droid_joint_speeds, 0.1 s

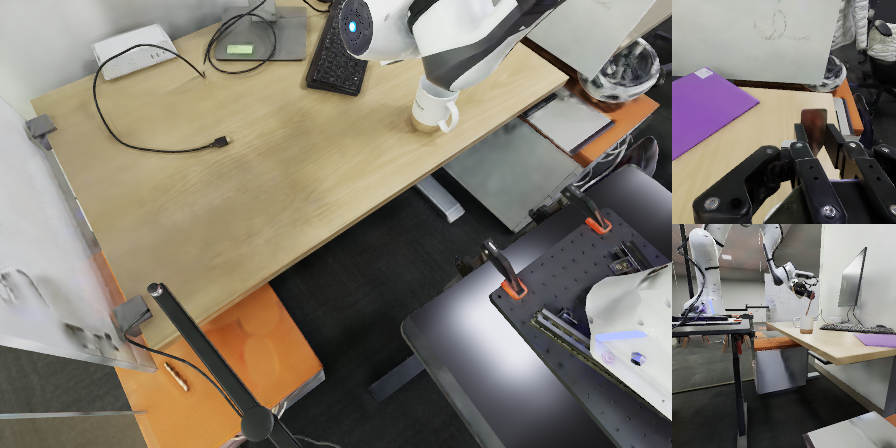R joints 6 28 2 -122 -76 109 -35, 547 -138 224, 10 -91 -41, -99 -12 3, 22. Camera 163 445 676, 37 -26 -89, -56 -83 1

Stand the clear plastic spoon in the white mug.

[0.06, 0.27, 0.00, 0.12, -0.03, -0.02, 0.15, 1.00]
